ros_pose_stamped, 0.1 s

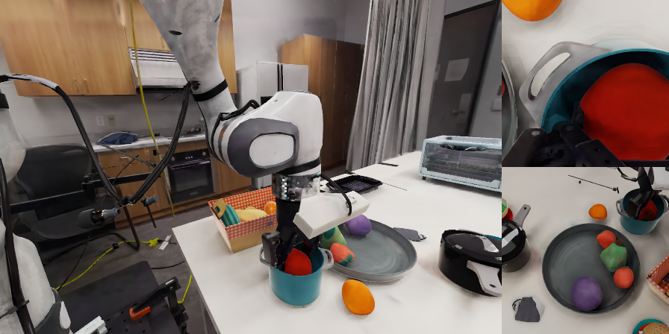R 412 -95 52, 0 0 -100, -99 16 0, 67. Camera 127 -328 374, 60 76 -27, 77 -63 -5
pose: {position: {x: 0.4123, y: -0.0955, z: 0.0516}, orientation: {x: -0.648, y: 0.762, z: 0.001, w: 0.000}}
gripper: {position: 0.0673}

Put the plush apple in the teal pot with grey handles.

pose: {position: {x: 0.4123, y: -0.0966, z: 0.0523}, orientation: {x: -0.648, y: 0.762, z: -0.002, w: 0.001}}
gripper: {position: 0.0812}
